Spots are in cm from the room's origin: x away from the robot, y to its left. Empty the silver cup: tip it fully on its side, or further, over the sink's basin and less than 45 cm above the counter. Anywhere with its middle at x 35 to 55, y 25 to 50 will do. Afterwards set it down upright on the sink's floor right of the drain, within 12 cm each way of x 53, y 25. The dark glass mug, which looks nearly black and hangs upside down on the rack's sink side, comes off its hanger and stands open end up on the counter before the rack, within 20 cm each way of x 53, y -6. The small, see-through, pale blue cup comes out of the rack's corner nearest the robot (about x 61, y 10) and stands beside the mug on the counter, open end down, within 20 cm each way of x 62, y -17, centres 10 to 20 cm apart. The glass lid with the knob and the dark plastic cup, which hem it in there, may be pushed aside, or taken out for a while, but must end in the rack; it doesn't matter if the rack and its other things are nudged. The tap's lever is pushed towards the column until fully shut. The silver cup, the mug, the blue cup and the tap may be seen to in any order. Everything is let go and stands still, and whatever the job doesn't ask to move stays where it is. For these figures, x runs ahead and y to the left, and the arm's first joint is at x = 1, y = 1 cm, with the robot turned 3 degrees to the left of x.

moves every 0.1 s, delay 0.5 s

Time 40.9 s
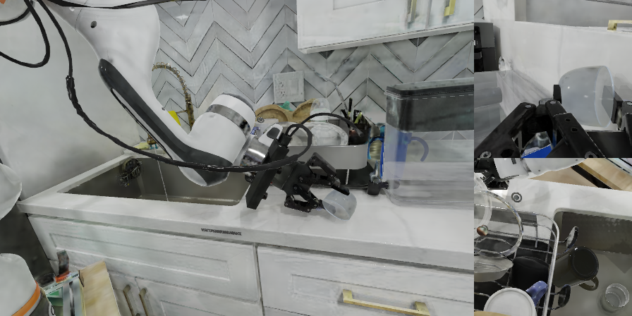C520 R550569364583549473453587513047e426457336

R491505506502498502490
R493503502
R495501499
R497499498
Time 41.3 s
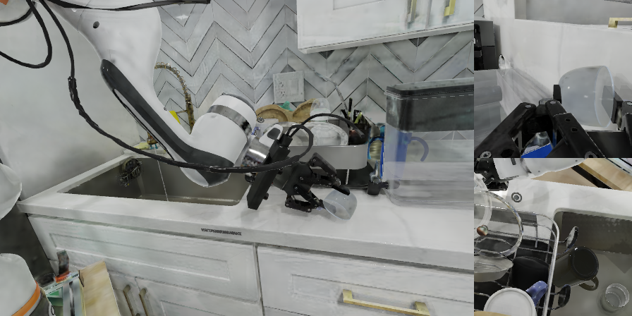C520 R551569366584549475453587513047e426457337

R498498498
R498498498
R498498498
R498498498
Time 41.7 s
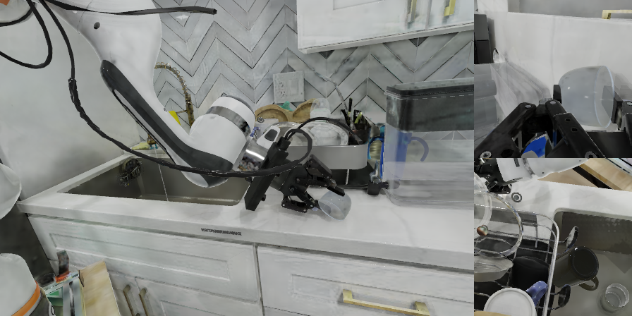C520 R549570367583550477451586513047e426457337

R499498498
R500498499
hold
hold
hold
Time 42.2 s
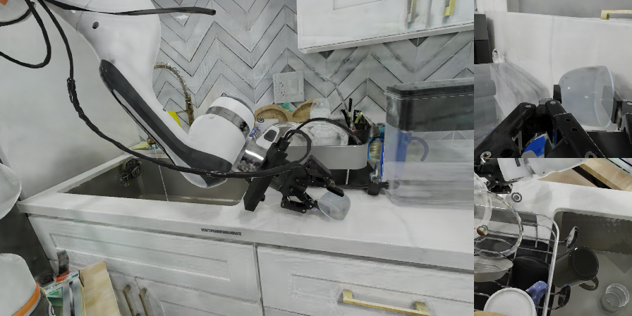C520 R548570367583551477451586513047e425457337

hold
hold
R501500500499500500514
R501500500499500500511
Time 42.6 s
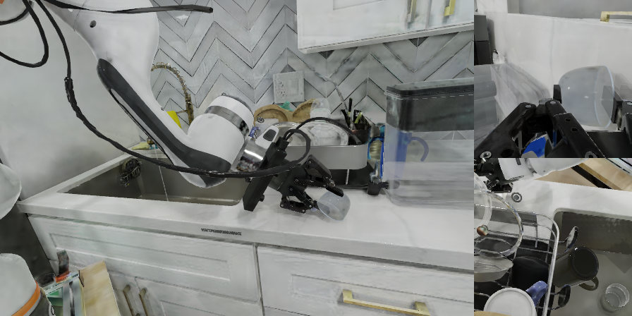C520 R548570367583551477451586514047e425457336

R501500501499500500511
R501500501499500500505
R501500500
hold
hold
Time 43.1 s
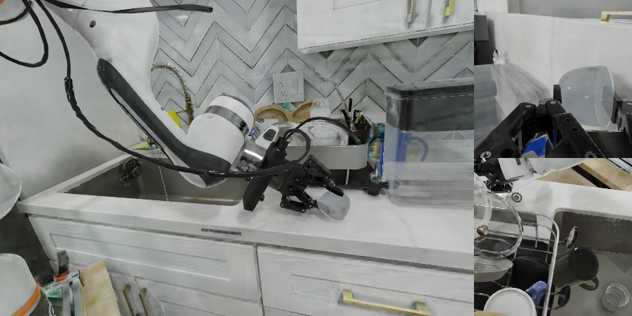C520 R548570367583551477451586514050e425457336

hold
hold
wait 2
R494500502
R486500504
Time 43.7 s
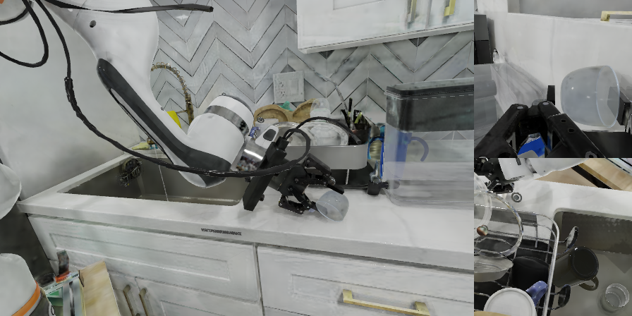C520 R548570367583551477451586513058e425457336

R479500506
R472500506
R465490506
R460481507
R451466511502502497500
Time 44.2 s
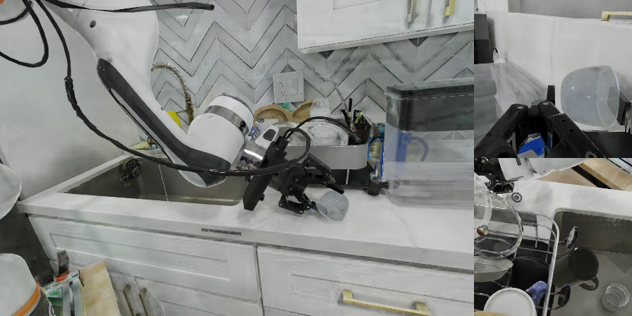C520 R548570367583550477451586513058e425457336

R444455514503503494500
R434449520506504489513
R425448524508505485513
R420450527510506481518
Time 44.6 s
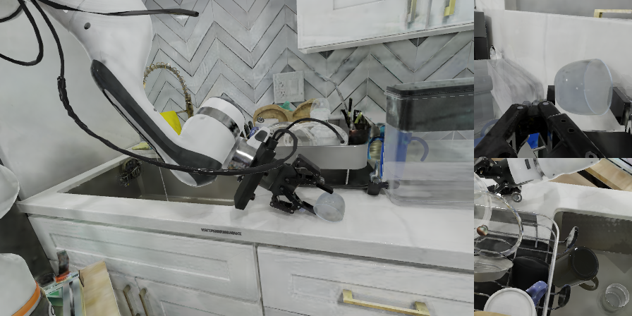C520 R541570370583551478450586513058e420455336

R418452528512507479509
R421458533516507477508
R424463537519507476500
R430472545524506473500
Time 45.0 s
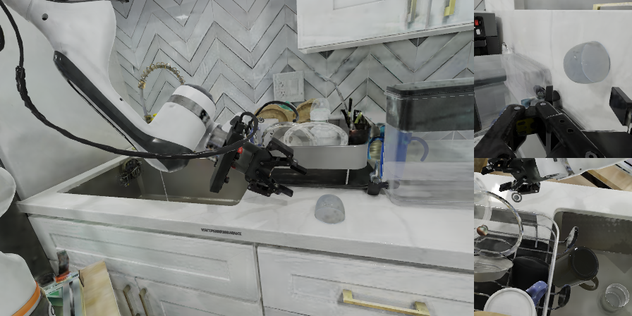C520 R529559377585547478456588517066e408452333

R434480552527506472500
R440491560531504470508
R445501568533503470508
R450509576535503471505
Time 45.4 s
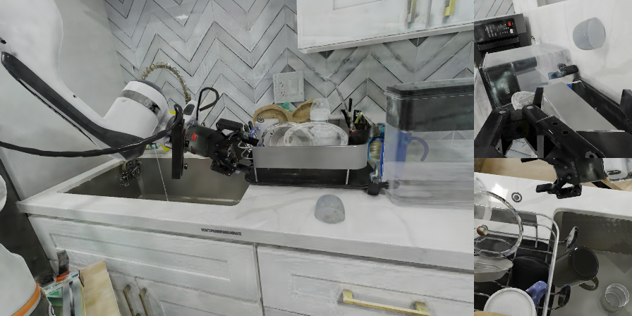C520 R506545389592532477475592530080e392450329

R452516581536503472500
R460523584537502471500
R466528585536501469500
R489540576532500467500
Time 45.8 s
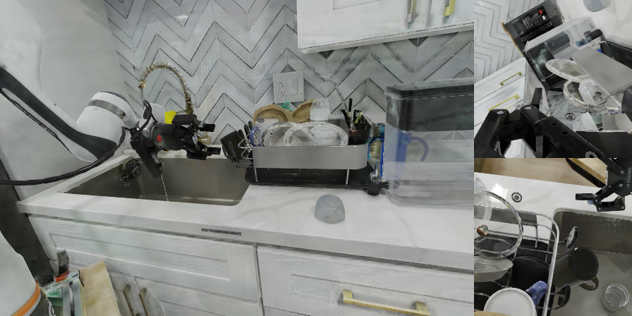C520 R485536403597508479504584553085e389451334

R510549566528499466500
R531555553522499465500
R542556543519499465500
R539547533515499470500
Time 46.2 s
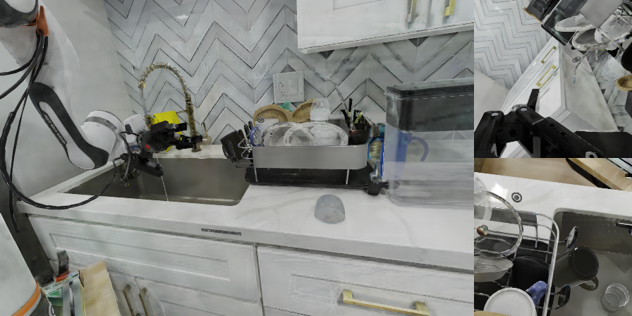C520 R466534425596482478529551581087e405462360

R531538527513499475500
R516523520510499484500
R505512516507499490500
R499504512506499495500
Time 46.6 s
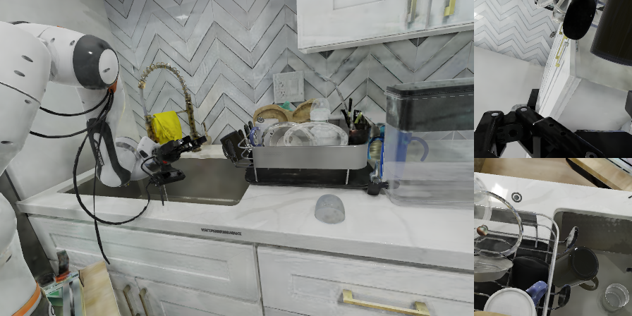C520 R470545441586457474538521590087e415485386

R497500509504499497500
R499500507504498498500
R501502505503498498500
R502504503502499498500
